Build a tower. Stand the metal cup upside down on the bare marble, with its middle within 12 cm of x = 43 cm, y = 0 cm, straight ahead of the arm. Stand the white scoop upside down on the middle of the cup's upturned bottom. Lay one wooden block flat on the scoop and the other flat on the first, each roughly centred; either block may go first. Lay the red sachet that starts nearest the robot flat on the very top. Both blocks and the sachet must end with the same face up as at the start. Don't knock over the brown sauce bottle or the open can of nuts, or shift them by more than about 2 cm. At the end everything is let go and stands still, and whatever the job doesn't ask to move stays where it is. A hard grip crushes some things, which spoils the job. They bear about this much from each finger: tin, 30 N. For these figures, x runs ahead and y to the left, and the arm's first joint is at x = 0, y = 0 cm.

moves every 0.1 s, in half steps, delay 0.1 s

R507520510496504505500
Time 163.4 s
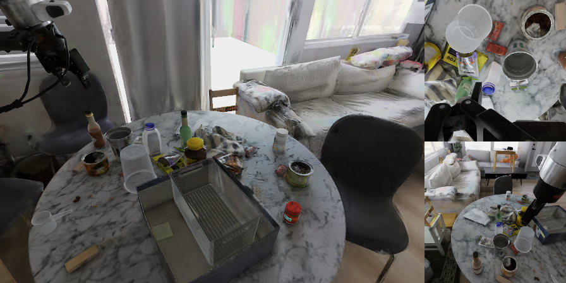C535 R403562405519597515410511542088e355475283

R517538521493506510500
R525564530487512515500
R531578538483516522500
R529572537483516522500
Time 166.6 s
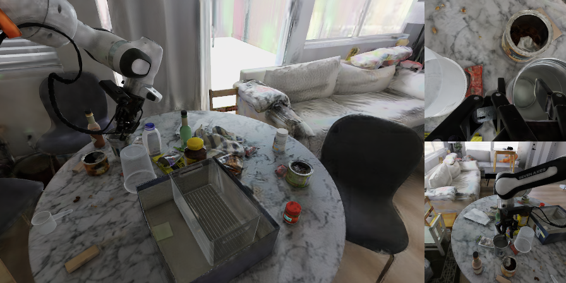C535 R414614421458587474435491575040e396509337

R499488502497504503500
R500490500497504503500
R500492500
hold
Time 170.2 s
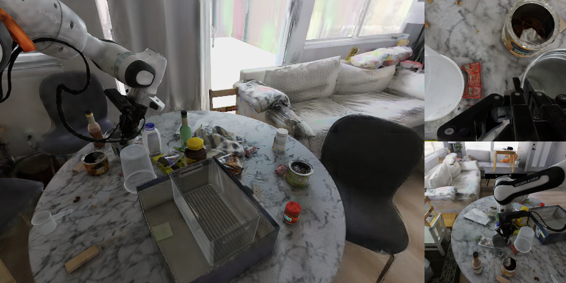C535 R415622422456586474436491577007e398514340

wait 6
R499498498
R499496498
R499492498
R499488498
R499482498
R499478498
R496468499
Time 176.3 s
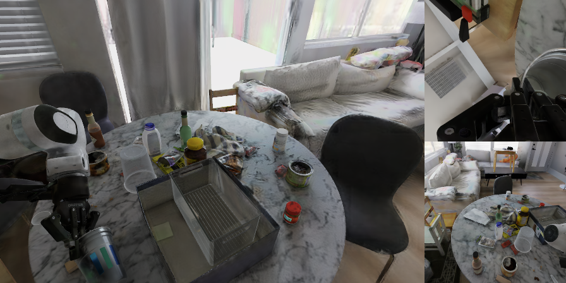C535 R427621313529555422536569562007e378482309

R495522488497508489500
R496512493498506493500
R496510493499504496500
R496510493
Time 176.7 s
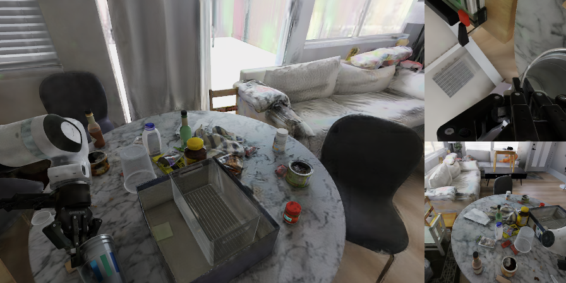C535 R427625312530552420541569560007e382485314

R494512492
R493516494
R493512494
R493508496
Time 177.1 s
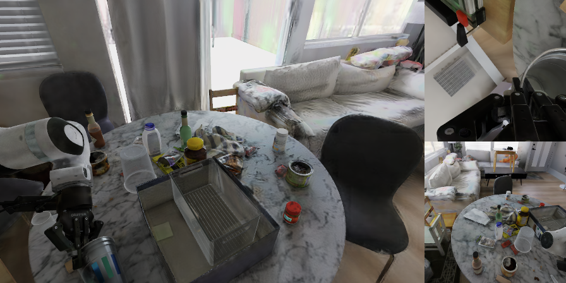C535 R427626311530551419542569559007e383486315

R493504496
R493502496505504497500
R491500495505504497500
R491500495
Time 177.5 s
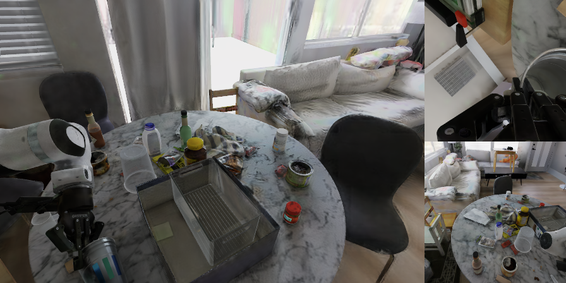C535 R427627311530550419542569559007e384487316

R491500495
R491500495
R491500493
R491498493
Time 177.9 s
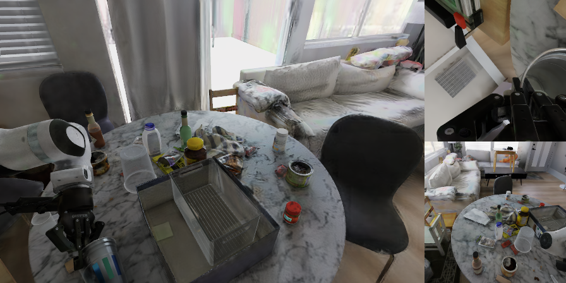C535 R427628312530551419543568559007e384486316

R493496494
R495496496
R496496499
R496496501
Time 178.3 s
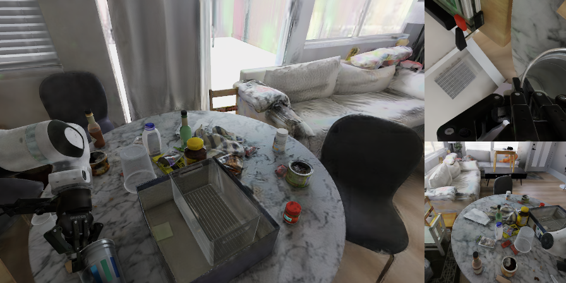C535 R427628311529552420544568559007e383486315

R498498501
hold
hold
hold
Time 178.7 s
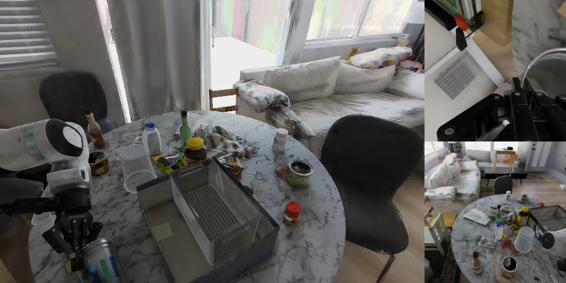C535 R426627311529552420544567560007e383486315

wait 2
R499508502498498499500
R498514501
R498516501
R500518500497498497500
R502516501
R501514502
R505512504499498496534
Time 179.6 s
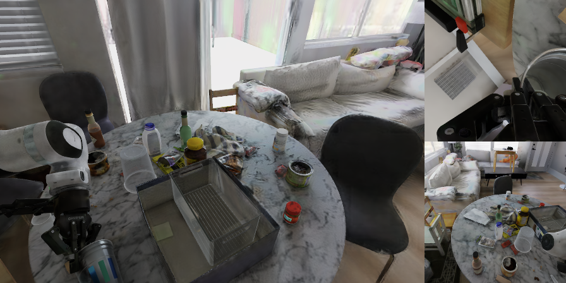C535 R425628310529552419543568559007e383486316

R505510505499498496534
R507508506499496496533
R507506506499496498524
R507504506499498498515
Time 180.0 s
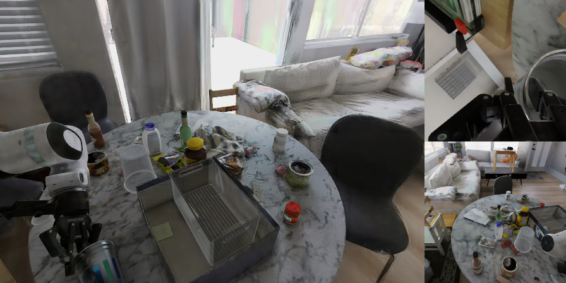C535 R425629310530551419544568559029e384487316

R505502505500498500507
R505500504
R504498501
R502496499
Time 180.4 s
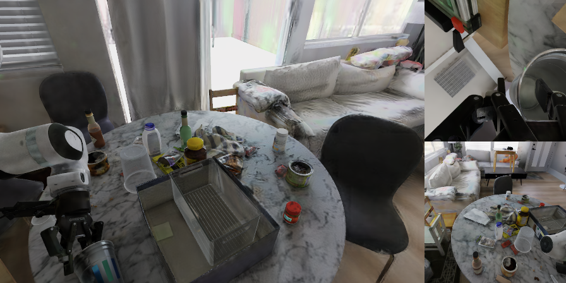C535 R426630311531551420544567560041e384487317

R501496498
R501496496
R501496496
R501496498
R493484517502502501500
R488472536504502501500
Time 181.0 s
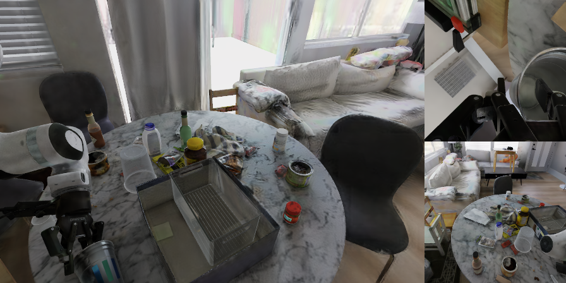C535 R426630311531551420544567560041e384487317

R482452564512506501500
R475432582516510502500
R486422577527514506540
R500420565537518508540
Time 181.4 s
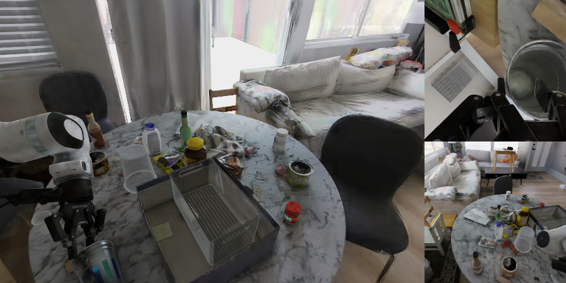C535 R425626320529556423546563563042e381485315

R519438528545520511540
R534458499551520512537
R540480468554522513528
R537496448554522513520
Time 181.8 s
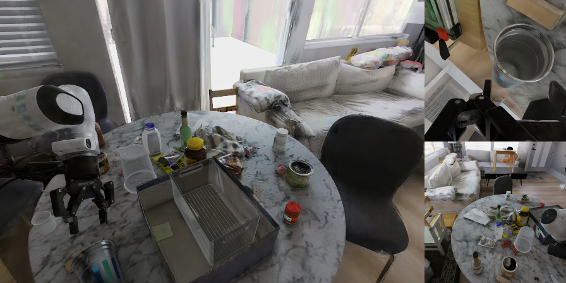C535 R429618328521572434549551571073e375479304

R529506442554520515511
R523512442554518515500
R515516446553518517500
R513518447553516517500
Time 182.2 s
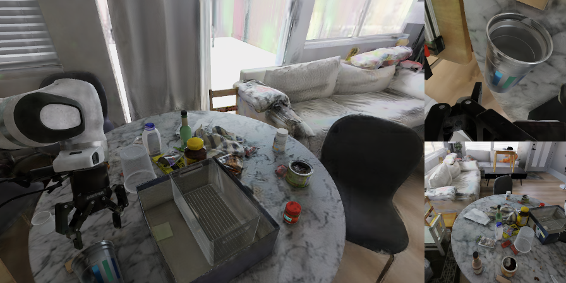C535 R437619320510588453554535577088e371476292

R510522451553516519500
R507524452553516519500
R506526456550516520500
R506528458550516522500
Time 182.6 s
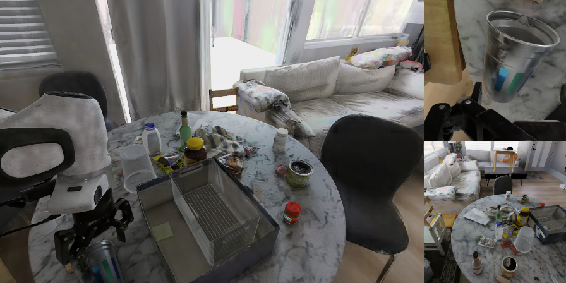C535 R441623314498597477558520579088e371476285

R504530464545516523500
R505532466543514523500
R508536473539514524500
R510538478535514522500
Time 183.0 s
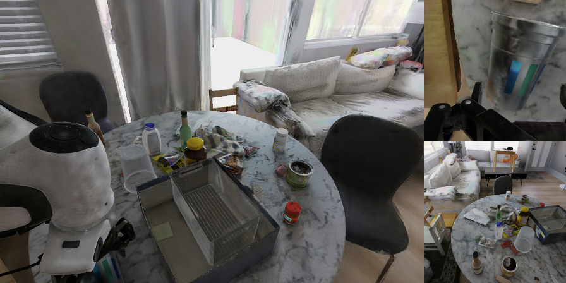C535 R441626308485599502562508578088e374476283

R513538483532514526500
R512538487532512528500
R513538489533512530500
R515540490534514533500
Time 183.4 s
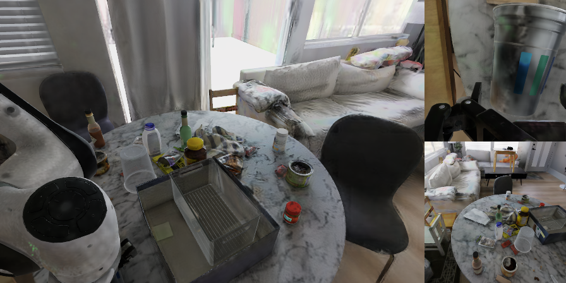C535 R441631305475594521567501574088e382478287

R515532492525512524500
R514532494523512523500
R511530499521512522500
R507526504523512523500
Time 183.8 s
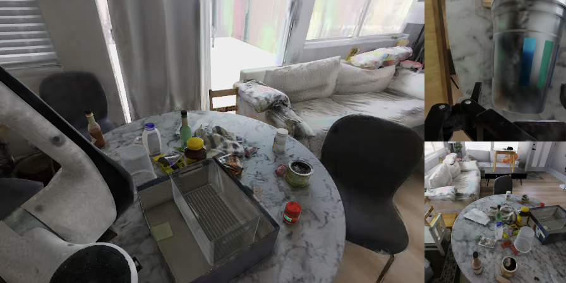C535 R442635304466587534571500571088e393482292

R510520503518510518500
R507520504517510515500
R506520510517510515500
R502520515518512516500
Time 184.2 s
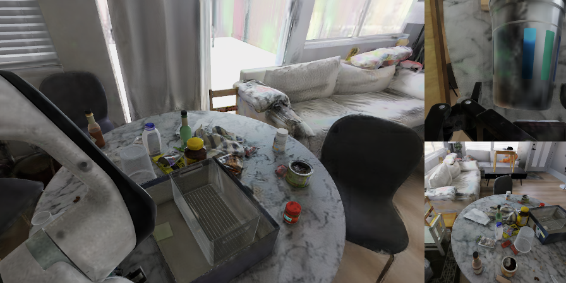C535 R442638303461582542573500568088e400487295

R502520515518512518500
R503518511515508513500
R506512510510506509500
R506508510509506507500
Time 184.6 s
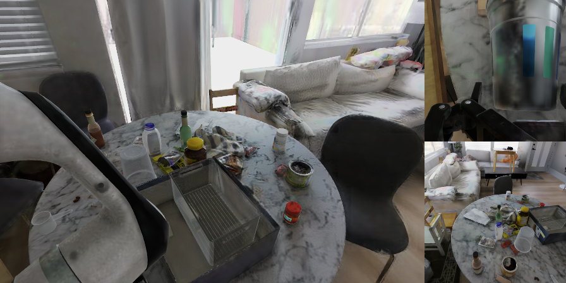C535 R442640304457577548575501566088e405490296

R504502514507506504500
R504500514507506504500
R503500511507504504500
R502502507505504504500
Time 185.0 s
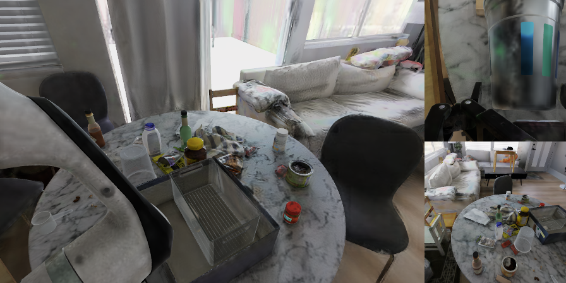C535 R442640304457576549576501565088e407491296

R501502502
hold
hold
hold
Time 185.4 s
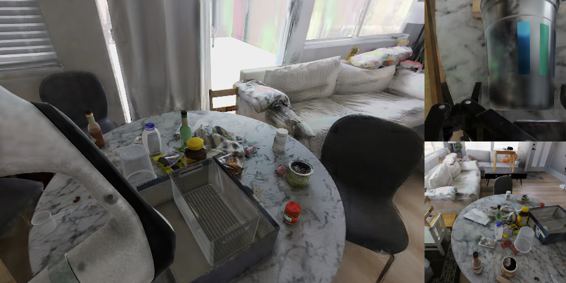C535 R442641305457574552577500564088e408492295

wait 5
R498500499
hold
hold
hold
hold
R498500499498500499481
R498500499498500499481
R498500499498500499483
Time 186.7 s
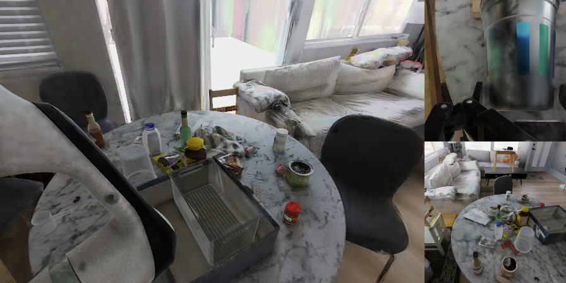C535 R442641305457574552577500564082e408492295

R498500499498500499493
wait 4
R499500496
R499500496
R499500496
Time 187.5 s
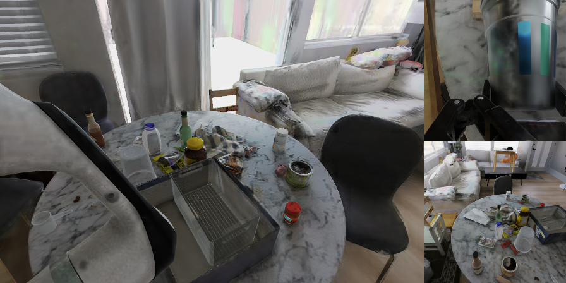C535 R442641305457574551577500564070e408491295

R499476498
R499452502
R495424519493498494500
R492402537487496488500
R482396564477494477500
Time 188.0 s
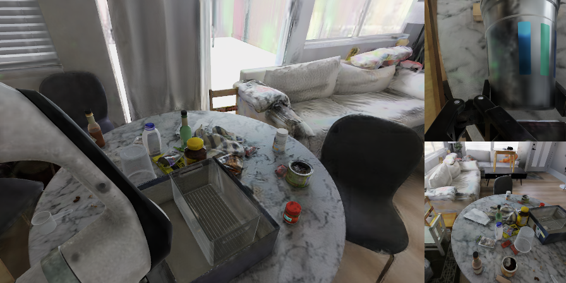C535 R443637305458576549576501564070e403488294

R473396582469492470500
R464408592468490466500
R459418592469490464500
R466440569477492471500
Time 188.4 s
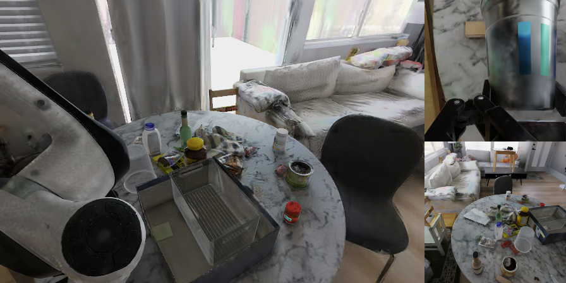C535 R441625316467588533573502568070e383479288

R467450564475494470500
R470456560471494469500
R479468544477496477500
R479468552476494475500
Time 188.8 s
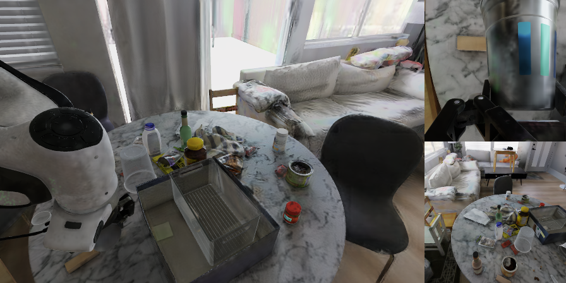C535 R437618327480596519571500571070e369475281

R481470553473492470500
R482472557468492466500
R478474562467492464500
R480480555467492462500
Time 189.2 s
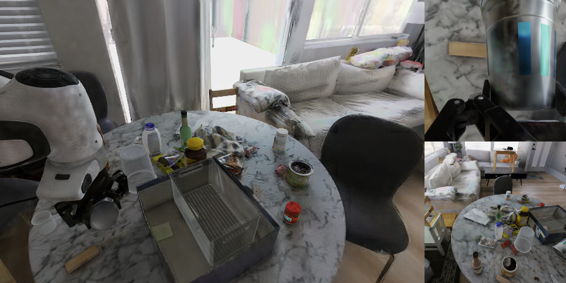C535 R434614336495600506567499574070e362475280

R487486546465494461500
R492492537465494461500
R497498534465496461500
R501502532465496463500
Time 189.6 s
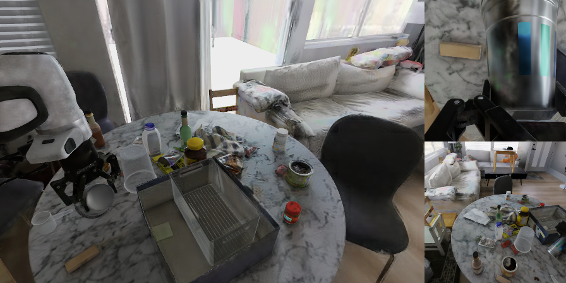C535 R429612345515598490564498577070e357475283

R506506529464496465500
R512510530464498465500
R514514533462498464500
R515520535463498462500
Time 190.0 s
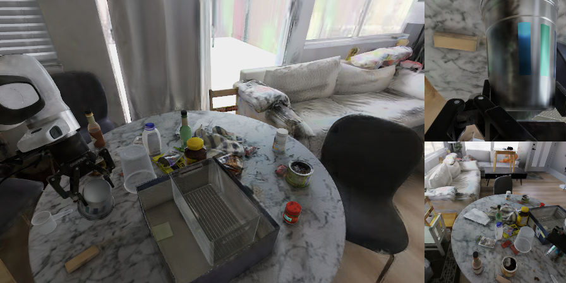C535 R427612348535591477561497579070e357475289

R514524537463498462500
R514528537466500465500
R513530535471500471500
R511528534474500474500
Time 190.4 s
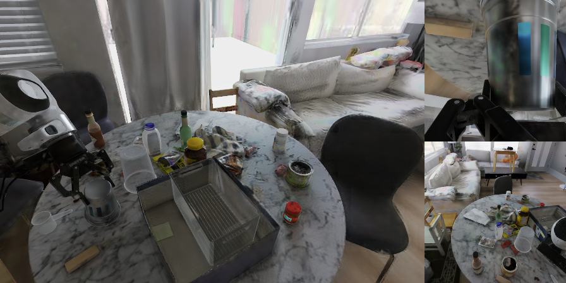C535 R427615350553577464559498581070e364477298

R512522530482500484500
R511518528483500485500
R512516524482500482500
R510514522481500480500
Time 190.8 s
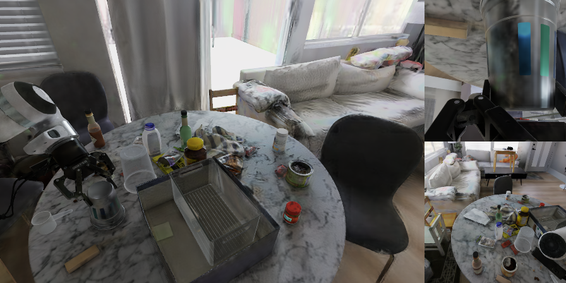C535 R428618352560568458558499581070e373480307

R506518523481500480500
R504516522485500487500
R507512521490500493500
R509506519493502496500
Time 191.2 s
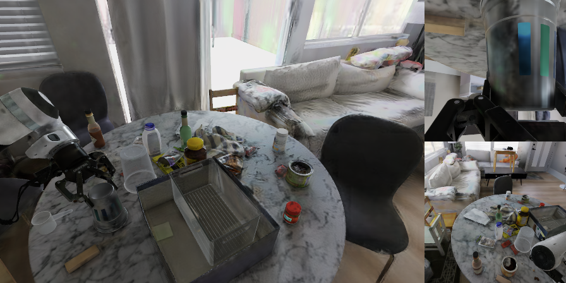C535 R427620353566560454558500582070e378483313

R512498516495502496500
R510496515
R511496513
R507500512
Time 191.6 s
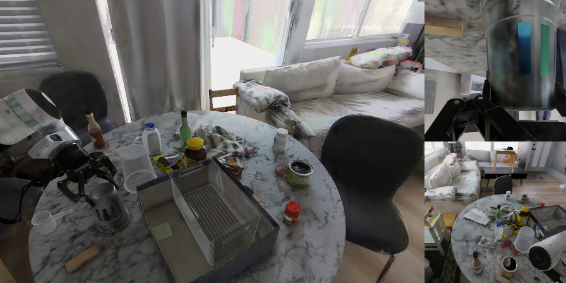C535 R428620354566559453558500581070e380485314

R504502509
R501504504
hold
hold
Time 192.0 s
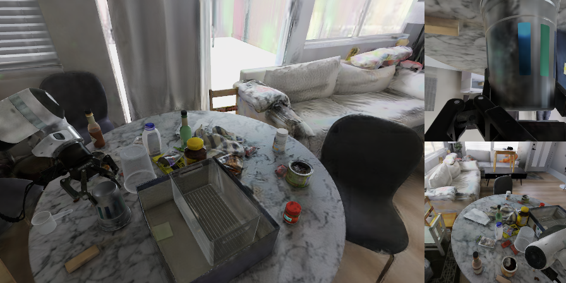C535 R429620355566557452558501581070e382486316

hold
R501496498
R501496498
R501496498
R501496498
R501496496
R501496496
R501496498
R501496498
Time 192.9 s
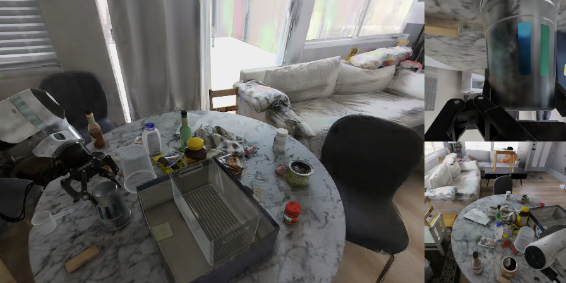C535 R429621355566557452559501581070e382486316

hold
hold
hold
hold
R499500498
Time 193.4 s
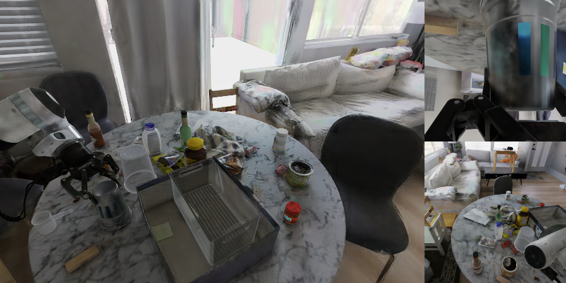C535 R429620355566557452558501581070e382486316

R497502497
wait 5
R500506500
R500512500
R500514500
R502514501
R502514501
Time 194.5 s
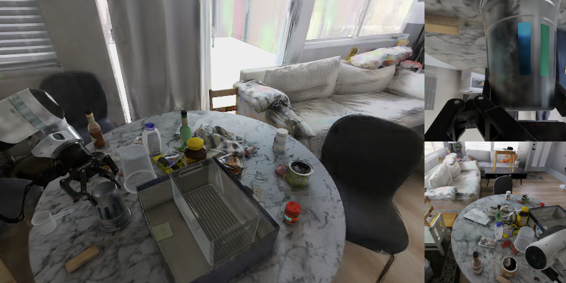C535 R429620355566557452558501581070e382486316

R501514502
R501514502500500500519
R503512503500502500519
R503512503500502500517
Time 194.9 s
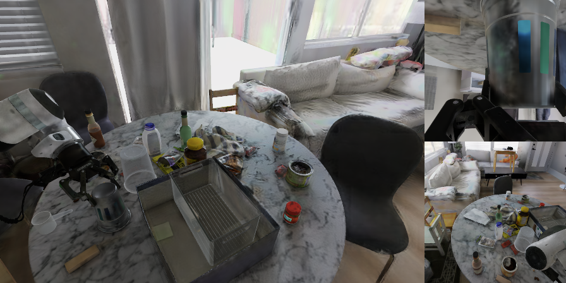C535 R429620354566557452558502581076e382486316

R503512503500500500508
R503512505
R503508505
R502506507
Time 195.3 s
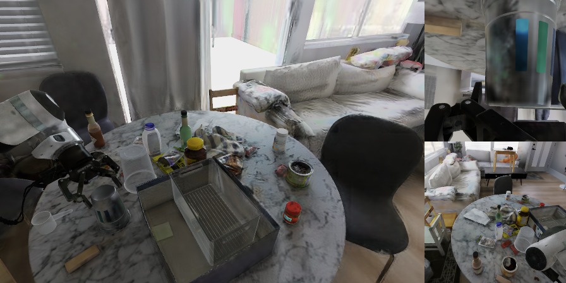C535 R429621354566557451558502582089e382486316

R502502507
R500500506
R499498504
hold
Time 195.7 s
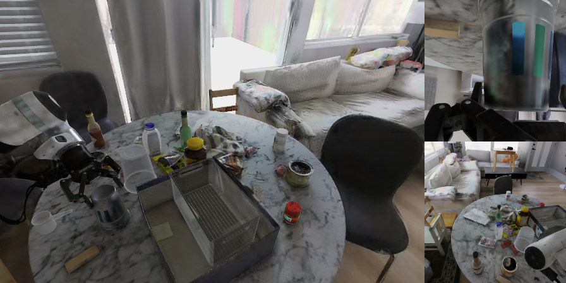C535 R429622355566557451558502581089e383487317

R481492509497490510500
R462488516492480521500
R440488522487470532500
R424484520485466537500
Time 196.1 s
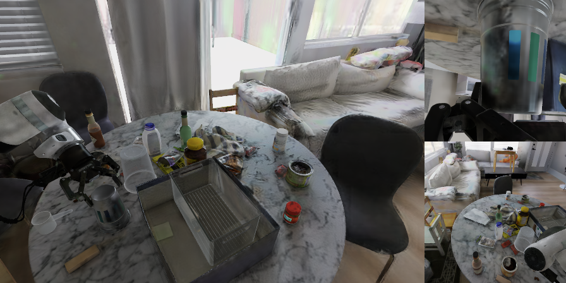C535 R427623358565560454554505584089e382486317

R413484513485462539482
R410486504482460541482
R412490494482460541484
R416492489484460541493
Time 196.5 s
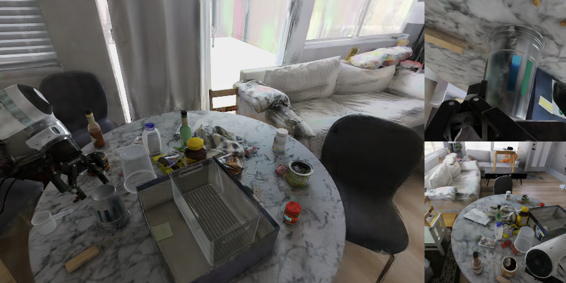C535 R415624363560570461536520591073e377484314

R423494485484460541500
R427492479486462542500
R433492473486462542500
R438494468486462542500
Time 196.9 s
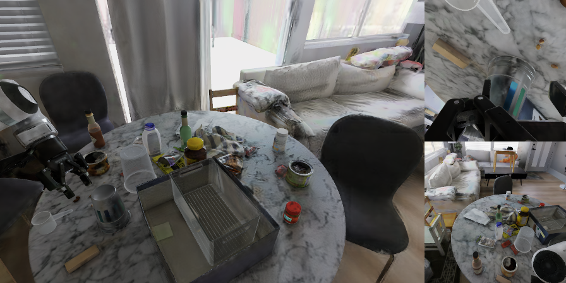C535 R402626364550580467512531594070e371481310

R446494464489460540500
R449496461490462541500
R453496460491462539500
R460496458493462540500
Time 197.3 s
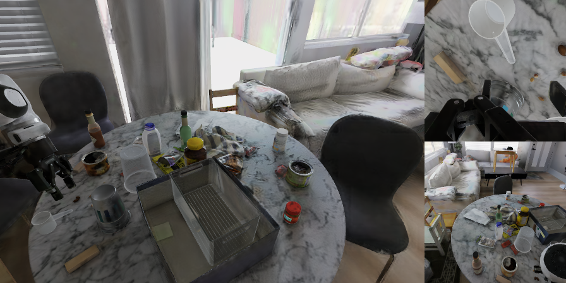C535 R392627363536589471487536592070e365478304

R464496457494462538500
R468498458496464536500
R473498457496464536500
R475500457498464537500
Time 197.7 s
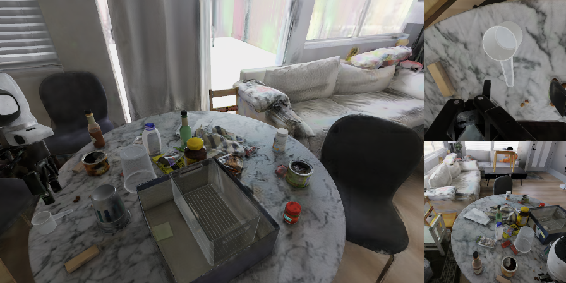C535 R385628359521594473464534587070e361477300

R477500458498464537500
R478502459498464537500
R481504457500464537500
R483506458499462539500
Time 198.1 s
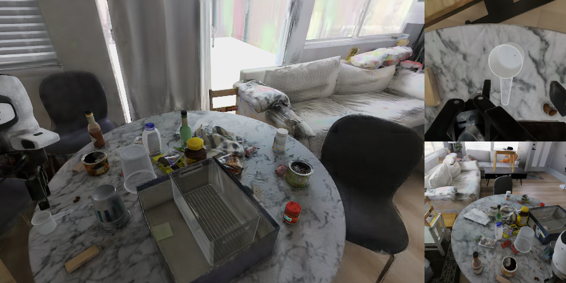C535 R381629356507596473444526579070e359476297

R489504466501472527500
R492504469501474525500
R490506470501476525500
R490506470501476527500
